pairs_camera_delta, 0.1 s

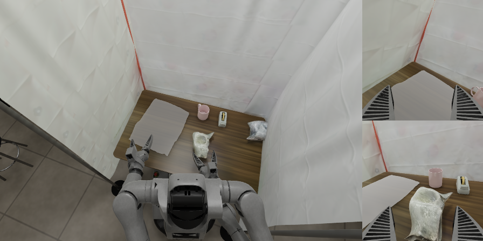R 140 205 1289, -14 -62 77, 99 -7 12, 119. L -236 110 1249, 1 -66 75, 94 -25 -23, 119. Camera 1375, 0 -48 -88

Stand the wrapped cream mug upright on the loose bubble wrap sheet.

R: position x=-6 y=+6 z=+0 rotation rx=-0.2 ry=-0.3 rz=-0.7
